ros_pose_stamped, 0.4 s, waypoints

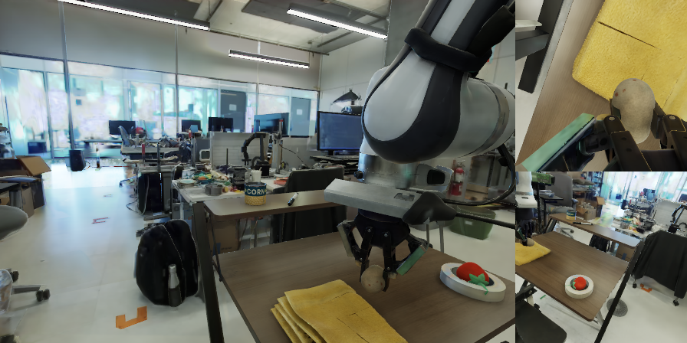R 522 150 91, 0 0 -100, 89 45 0, 31. Camera 237 499 341, 91 -39 -17, -39 -92 3
pose: {position: {x: 0.5223, y: 0.1504, z: 0.0914}, orientation: {x: 0.523, y: 0.852, z: -0.002, w: 0.000}}
gripper: {position: 0.0307}

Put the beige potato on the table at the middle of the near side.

pose: {position: {x: 0.5221, y: 0.0722, z: 0.0862}, orientation: {x: 0.284, y: 0.959, z: 0.000, w: 0.001}}
gripper: {position: 0.0006}
